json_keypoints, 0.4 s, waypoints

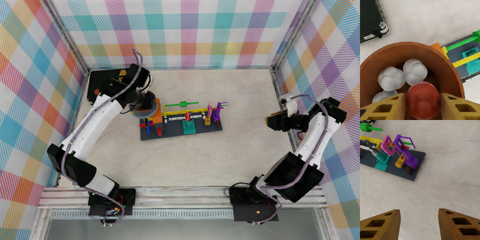R 256 -355 241, 54 54 -64, 51 -82 -25, 36. L 332 147 261, 48 -13 -87, -26 -97 0, 31. Camera -163 1 960, 50 1 -87, -1 -100 -1
{"right": {"points": [191.0, -419.5, 318.1, 242.0, -332.1, 247.9, 270.5, -377.8, 233.8]}, "left": {"points": [273.8, 162.2, 365.2, 325.2, 121.7, 261.4, 338.5, 171.4, 261.3]}}

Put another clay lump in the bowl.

{"right": {"points": [190.7, -418.3, 318.8, 242.1, -331.2, 248.4, 270.4, -377.1, 234.3]}, "left": {"points": [273.5, 161.6, 383.9, 323.2, 114.1, 280.1, 339.9, 178.5, 280.0]}}
